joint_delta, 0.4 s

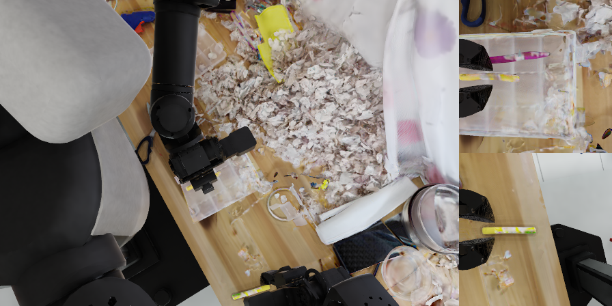R joints -70 -78 108 -105 28 -43 55, 178 -341 32, -33 9 -94, 26 96 0, 22. L joints 100 172 51 -119 159 -30 61, 181 -43 17, 2 0 -100, -6 -100 0, 19. Camera 151 -223 943, 13 22 -97, 86 -51 0

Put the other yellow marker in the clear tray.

R500500500500500500500501 L518411541407463435559503
